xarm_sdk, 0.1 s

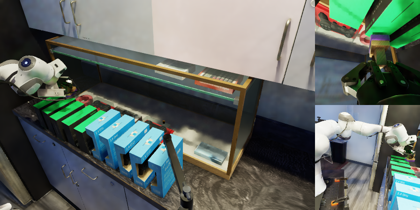R 817 47 208, 70 -3 -71, 4 100 0, 23. Camera -252 -552 793, 83 8 -56, 6 -100 -6
arm.set_servo_cartesian([816.8, 46.9, 207.7, 179.8, 44.8, 177.5])
arm.set_gripper_position(223)

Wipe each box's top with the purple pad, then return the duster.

arm.set_servo_cartesian([796.2, 38.7, 186.2, 179.6, 44.3, 175.9])
arm.set_gripper_position(0)
